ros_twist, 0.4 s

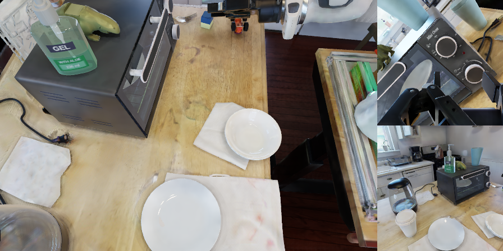R 481 -205 158, 98 -7 -19, -19 -67 -72, 59. Camera 509 346 574, 2 -46 -89, -100 -7 1

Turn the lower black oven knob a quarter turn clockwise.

twist: {linear: {x: 0.000, y: 0.000, z: 0.000}, angular: {x: 0.00, y: 0.00, z: 0.00}}
gripper: {position: 0.058}
